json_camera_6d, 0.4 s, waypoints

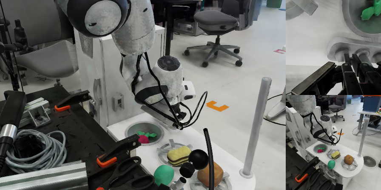R 115 99 1062, 10 57 81, -79 -45 41, 10. Camera 663, 0 -87 -49
{"arm": {"position": [0.115, 0.099, 1.062], "rotation": [-0.599, 0.687, -0.410, -0.794, -0.445, 0.414], "gripper": 0.010}}

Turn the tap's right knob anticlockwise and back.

{"arm": {"position": [0.111, 0.096, 1.059], "rotation": [-0.771, 0.567, -0.290, -0.623, -0.580, 0.525], "gripper": 0.010}}
